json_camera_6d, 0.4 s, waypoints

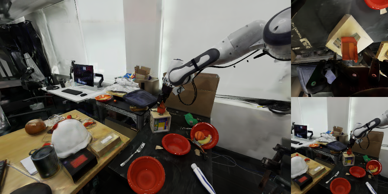R 123 55 837, -23 85 47, -61 25 -75, 80. Camera 565, 1 -93 -36
{"arm": {"position": [0.123, 0.055, 0.837], "rotation": [0.755, 0.463, -0.465, -0.615, 0.251, -0.748], "gripper": 0.080}}

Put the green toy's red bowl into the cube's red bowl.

{"arm": {"position": [0.129, 0.028, 0.812], "rotation": [0.756, 0.462, -0.463, -0.613, 0.251, -0.749], "gripper": 0.080}}
